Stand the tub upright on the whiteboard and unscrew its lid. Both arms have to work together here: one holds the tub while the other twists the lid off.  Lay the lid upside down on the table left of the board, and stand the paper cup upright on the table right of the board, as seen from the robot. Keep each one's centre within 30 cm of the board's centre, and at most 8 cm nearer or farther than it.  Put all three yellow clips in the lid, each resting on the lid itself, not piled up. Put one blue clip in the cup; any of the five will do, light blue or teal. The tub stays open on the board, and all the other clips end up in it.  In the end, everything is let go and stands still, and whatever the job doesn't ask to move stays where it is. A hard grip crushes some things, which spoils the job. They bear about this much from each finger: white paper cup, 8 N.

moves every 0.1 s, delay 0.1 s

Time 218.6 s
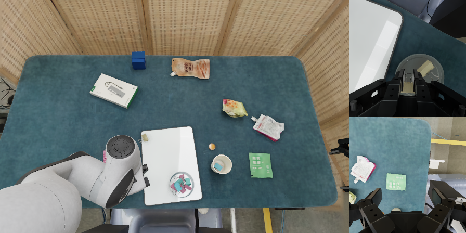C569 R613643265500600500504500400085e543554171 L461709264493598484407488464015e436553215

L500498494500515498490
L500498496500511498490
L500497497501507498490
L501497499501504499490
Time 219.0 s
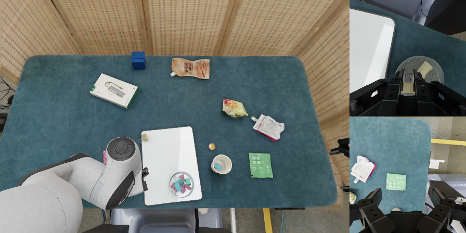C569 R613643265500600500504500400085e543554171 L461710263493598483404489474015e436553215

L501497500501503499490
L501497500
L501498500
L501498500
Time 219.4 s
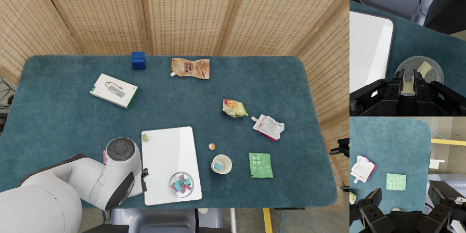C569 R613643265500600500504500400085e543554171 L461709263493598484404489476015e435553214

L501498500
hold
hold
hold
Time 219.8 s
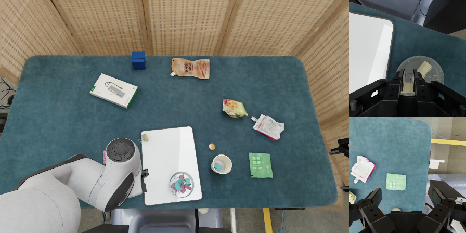C569 R613643265500600500504500400085e543554171 L461709263493599485403490477015e435553213

hold
hold
hold
L500500500500500500514
hold
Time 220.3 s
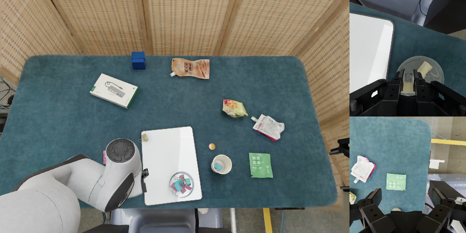C569 R613643265500600500504500400085e543554171 L461709263493599485403490477015e435552213

L500484502500498500500
L500468503500496500496
L502440511501487500490
L504416519501478500494
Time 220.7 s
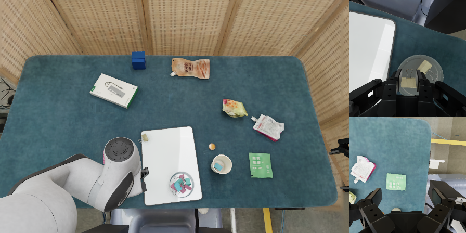C569 R613643265500600500504500400085e543554171 L461704264495599485404491473019e432552207

L507421532503463500500
L508436541504451501500
L508463549504440502538
L508485554502432504538
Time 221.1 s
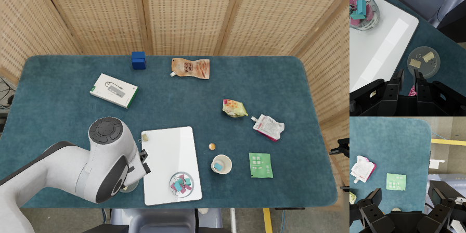C569 R613643265500600500504500400085e543554171 L465683275503600491423497436023e427551195

L510499558500428505535
L514505564500427505526
L516509564500430505517
L516510563500434506508
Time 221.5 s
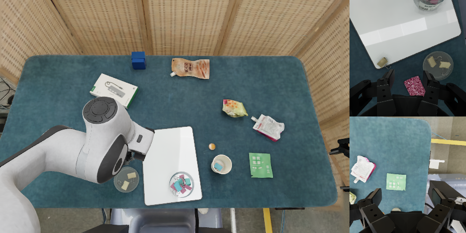C569 R613643265500600500504500400085e543554171 L468680291506600497485498401057e430551202

L513512554499445506500
L511513547499454506500
L507530534499469505500
L504546525499480504500
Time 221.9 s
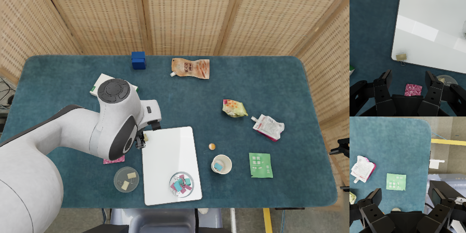C569 R613643265500600500504500400085e543554171 L471683303503600499534498406057e434553214

L502553516499489503500
L501554511498493503500
L501538509499496502500
L501522509499497502500
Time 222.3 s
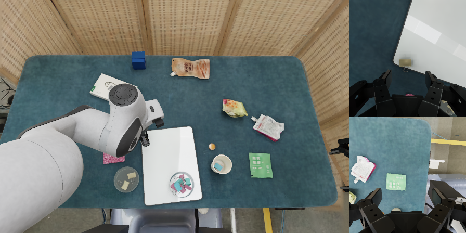C569 R613643265500600500504500400085e543554171 L471697305502600498541498409057e436556224

L501509510500497502500
L500502510500497502500
L500501509
L499501508
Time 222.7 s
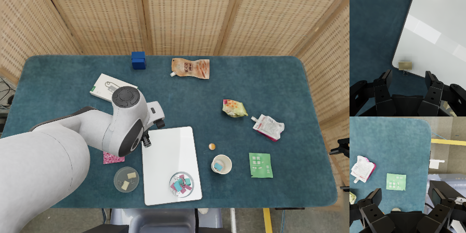C569 R613643265500600500504500400085e543554171 L472698306502600498542498409057e437557228

L500503505
L501503503
L501503500
hold
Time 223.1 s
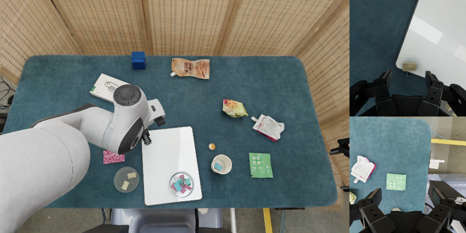C569 R613643265500600500504500400085e543554171 L472699308501600499543499410057e437558229

hold
L499499498
L499498499
L499498499
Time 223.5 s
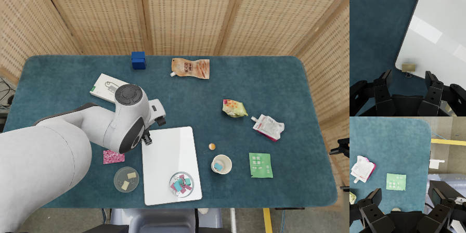C569 R613643265500600500504500400085e543554171 L472699308500600498543498410057e437558230

L499498499
L499498499
L499498499
L499498499
L499498499
L499498499
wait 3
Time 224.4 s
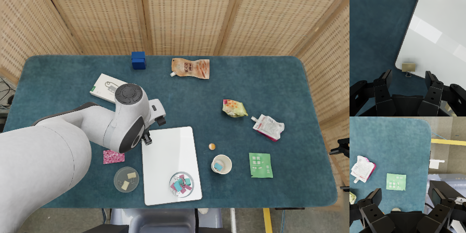C569 R613643265500600500504500400085e543554171 L472699308500600498543498410057e437558230

hold
hold
hold
hold
L499504499501500500490
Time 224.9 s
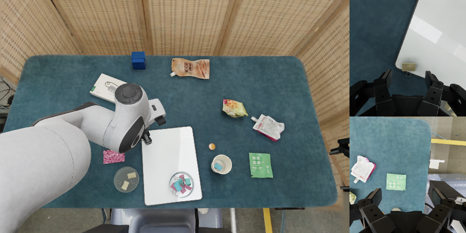C569 R613643265500600500504500400085e543554171 L472699307500600498543498410057e437558230

L500506500501499500490
L500514501502498500494
L501521503502496500500
L501527505503496500500
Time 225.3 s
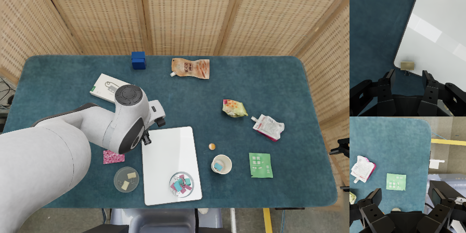C569 R613643265500600500504500400085e543554171 L471700306499600497544498410047e437558231

L502531506503497499500
L503531507502498499500
L504530507
L504523507
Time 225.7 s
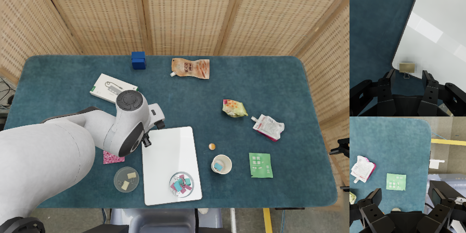C569 R613643265500600500504500400085e543554171 L470707306499600497545498411047e438560234

L505517509
L505511510503499499500
L505508510503499499500
L505507510503499499500
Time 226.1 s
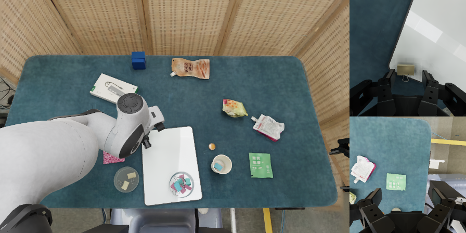C569 R613643265500600500504500400085e543554171 L470709305499600497545498411047e438562237

L505507510503499499500
L505507508502499500460
L504506505501499500460
L503503503500499500460
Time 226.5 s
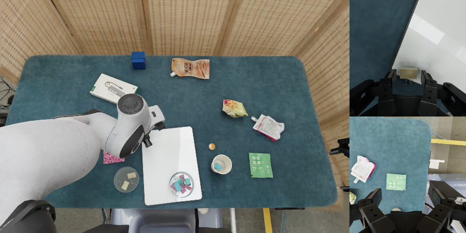C569 R613643265500600500504500400085e543554171 L471711307500600500546500411033e439562238

L501501502500500500467
L500501500500500500472
L500501499500500500472
L500500499500500500472
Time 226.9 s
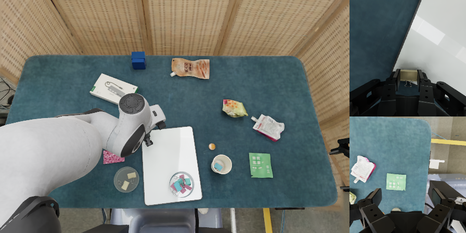C569 R613643265500600500504500400085e543554171 L471711308500600500546500411028e439562238

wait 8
L500487498500502500490
L499474497500503500490
L496457492500512499490
L493442487500521499490
L486448476500534498490
L480460468500544497490
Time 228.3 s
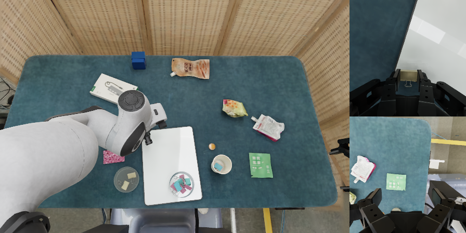C569 R613643265500600500504500400085e543554171 L472701308501600502531501405028e437559232

L475475460499552497490
L478486464498542498490
L479490464498545498490
L485491472498535498490
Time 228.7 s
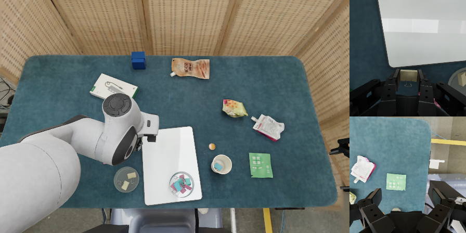C569 R613643265500600500504500400085e543554171 L467697300504600501486501401028e435555222

L482491466498548497490
L478491460498561496490
L474490452496574495490
L470490446495583495490
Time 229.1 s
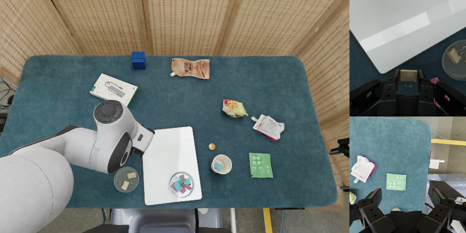C569 R613643265500600500504500400085e543554171 L463698293505600497442501419028e434553218

L468489444494587495490
L467489444493589495490e490492452
L470489446493586496490e490493453
L473489448493581497490e491494453
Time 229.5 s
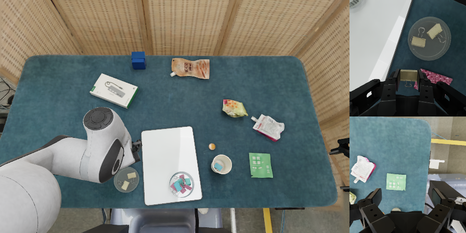C569 R613643265500600500504500400085e543554171 L456698282503599489402500479028e432552211

L477492455494568498490
L480496462495555499490
L485511472496538499490
L488526479497526500490
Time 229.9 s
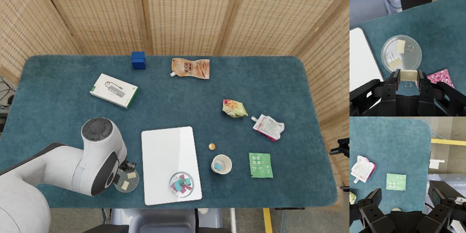C569 R613643265500600500504500400085e543554171 L451699272495599485408501538028e431551207

L492533487498516499490
L495536492498509499490
L497527495498505499490
L497516498498504499490
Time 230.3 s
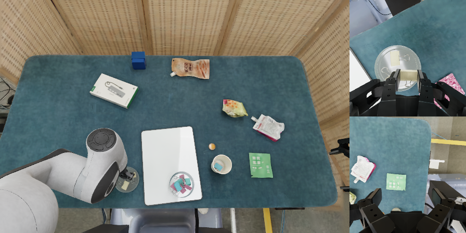C569 R613643265500600500504500400085e543554171 L450707268493599485413501548028e432552212

L496507500
L496500503
L496499502
L496500502
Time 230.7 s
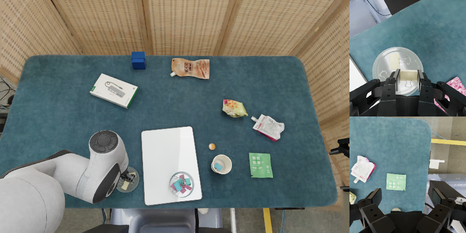C569 R613643265500600500504500400085e543554171 L450709268493599484413502549029e433553215

L496500502
L497500501
L498500501
hold
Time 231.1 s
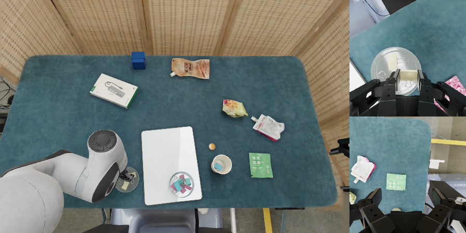C569 R613643265500600500504500400085e543554171 L449709269493599484414502551029e433553216

hold
hold
hold
L501499499500499500514
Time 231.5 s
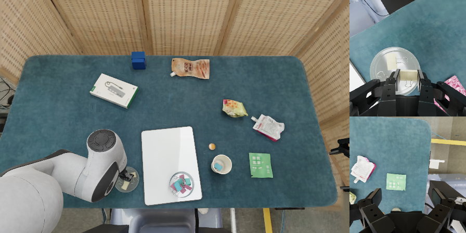C569 R613643265500600500504500400085e543554171 L449709269494599484414503551029e432553216

L501498499500499500506
L501498499500499500506
L501497499
L501491500
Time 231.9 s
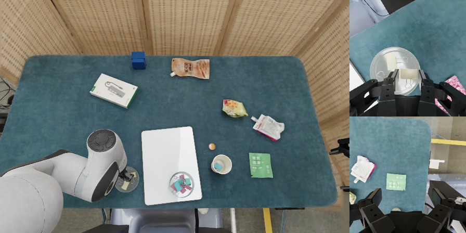C569 R613643265500600500504500400085e543554171 L449709269494599484414503551034e432553216

L502485501
L503471504
L504458505
L512443509501495500500
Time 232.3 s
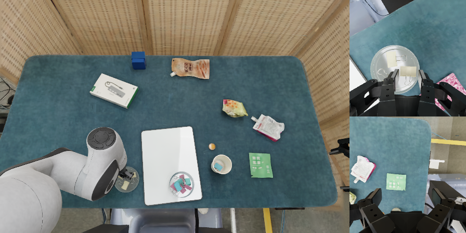C569 R613643265500600500504500400085e543554171 L449706271493598484414502550034e432552212

L520434512503492499500
L535431516505485499500
L546433518507479499500
L555437520507474499540
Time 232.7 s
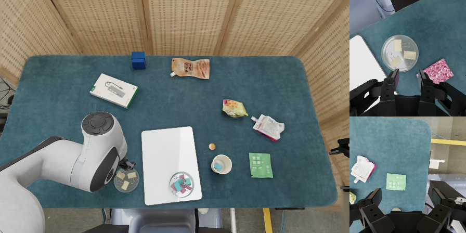C569 R613643265500600500504500400085e543554171 L455688278496599488409501541034e430551200

L558440521507472499540
L558444522506471499540
L557446522506470499538
L549454518505474500529
